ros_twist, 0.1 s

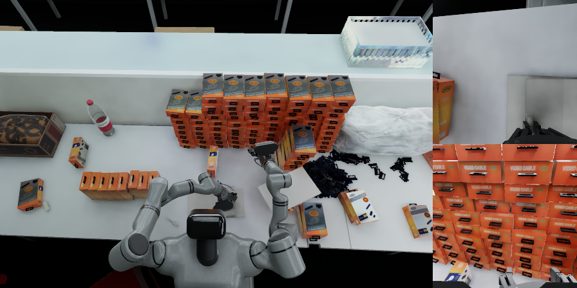R 521 -223 277, 80 13 -59, 15 -99 -1, 66. L 333 -104 57, 10 -39 -92, -5 92 -39, 9. Camera -129 -41 1372, 52 2 -85, 1 -100 -2

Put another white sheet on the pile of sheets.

right_twist: {linear: {x: 0.000, y: 0.000, z: 0.000}, angular: {x: 0.00, y: 0.00, z: 0.00}}
right_gripper: {position: 0.066}
left_twist: {linear: {x: -0.013, y: -0.019, z: -0.016}, angular: {x: 0.00, y: 0.01, z: -0.05}}
left_gripper: {position: 0.000}
